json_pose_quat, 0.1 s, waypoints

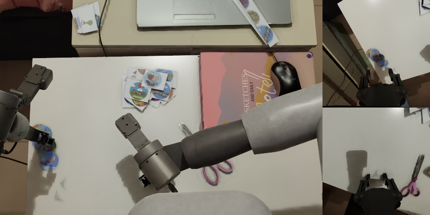R 191 57 13, 1 1 -100, 60 -80 0, 40. L 269 330 104, 0 0 -100, -33 -95 0, 56. Camera 121 49 1098, 21 0 -98, -2 -100 0
{"right": {"position": [0.191, 0.057, 0.013], "rotation": [0.002, -0.949, -0.316, -0.005], "gripper": 0.040}, "left": {"position": [0.269, 0.330, 0.104], "rotation": [0.002, -0.986, 0.165, 0.002], "gripper": 0.056}}

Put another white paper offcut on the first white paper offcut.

{"right": {"position": [0.190, 0.058, 0.012], "rotation": [0.003, -0.947, -0.322, -0.002], "gripper": 0.021}, "left": {"rotation": [-0.002, -0.986, 0.166, 0.002], "gripper": 0.057}}
